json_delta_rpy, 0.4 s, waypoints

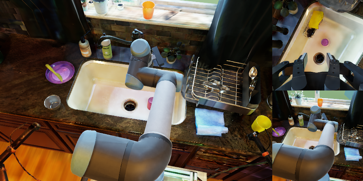R 477 78 242, 32 -12 -94, -85 -48 -23, 42. Camera -204 27 1118, 54 9 -84, 17 -99 0

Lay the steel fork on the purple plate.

{"arm": {"position": {"x": 4.4, "y": -165.7, "z": 1.4}, "rotation": {"roll": -7.8, "pitch": -3.2, "yaw": 16.3}}}
